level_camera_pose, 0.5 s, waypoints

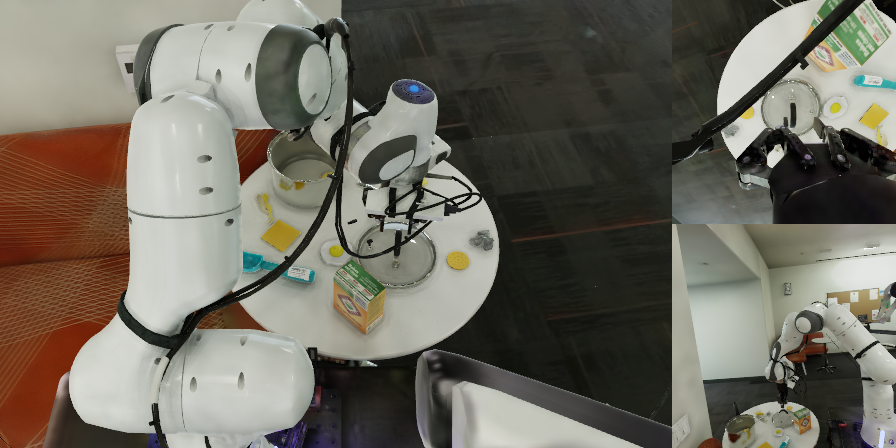R 118 1009 791, -1 100 -1, -99 -1 13, 49. Camera 1125, 0 78 62, 100 0 0
R529752448499600499401499513049

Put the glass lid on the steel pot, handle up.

R532763450500600502401500514050
